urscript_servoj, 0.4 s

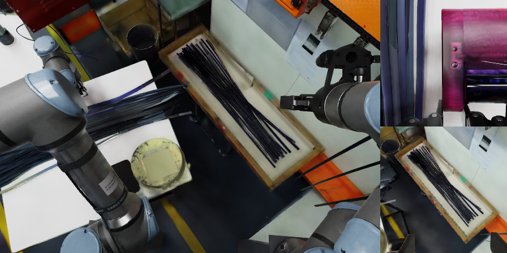R joints -41 -53 -111 -86 70 44, 369 -227 512, 47 3 -88, 3 -100 -2, 88. L joints -57 -126 -98 -46 90 -84, 601 543 63, 0 0 -100, 89 45 -1, 23. Camera 77 -1 1072, 36 6 -93, 8 -100 -4
servoj([-0.7090, -0.9274, -1.9287, -1.4990, 1.2229, 0.7687]) # right
rq_move(0) # right
servoj([-0.9884, -2.2058, -1.7073, -0.8045, 1.5692, -1.4708]) # left
rq_move(187) # left

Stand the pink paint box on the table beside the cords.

servoj([-0.9708, -2.2212, -1.6891, -0.8097, 1.5699, -1.4545]) # left
rq_move(255) # left
